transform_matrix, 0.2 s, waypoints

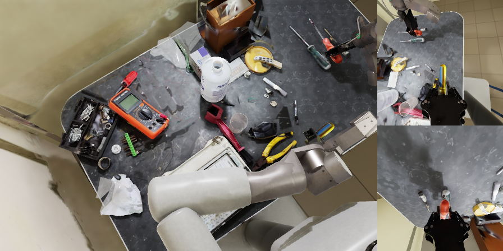R 439 -474 71, 29 -3 -96, 13 99 1, 26. L 233 -208 146, 20 -53 -82, -98 -12 -16, 22. Camera 261 194 985, 23 -13 -97, -53 -85 -1
right matrix: -0.948 0.129 0.290 0.439 0.125 0.992 -0.032 -0.474 -0.292 0.006 -0.957 0.071; gripper: 0.026
left matrix: 0.015 -0.980 0.197 0.233 -0.839 -0.120 -0.531 -0.208 0.545 -0.157 -0.824 0.146; gripper: 0.022

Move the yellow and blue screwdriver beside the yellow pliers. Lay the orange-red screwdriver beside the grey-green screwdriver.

right matrix: -0.955 0.034 0.293 0.445 0.035 0.999 -0.004 -0.495 -0.293 0.006 -0.956 0.065; gripper: 0.007
left matrix: 0.013 -0.982 0.186 0.213 -0.839 -0.112 -0.532 -0.229 0.544 -0.150 -0.826 0.125; gripper: 0.003
